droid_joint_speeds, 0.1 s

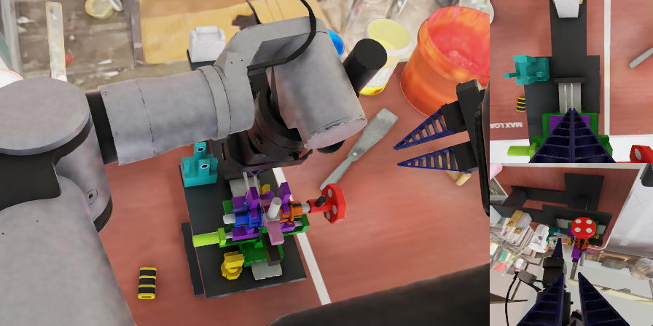R joints -38 -116 42 -133 -147 31 2, 297 -165 362, 26 62 -74, -96 8 -27, 21. L joints -85 31 -67 -97 66 90 8, 387 -10 230, 27 -1 -96, -4 -100 0, 2. Camera 38 198 856, 49 -26 -83, -28 -95 14

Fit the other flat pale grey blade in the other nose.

[0.00, 0.00, 0.00, 0.00, 0.00, 0.00, 0.00, 0.79, 0.02, 0.00, -0.02, 0.00, -0.02, -0.02, 0.00, 1.00]
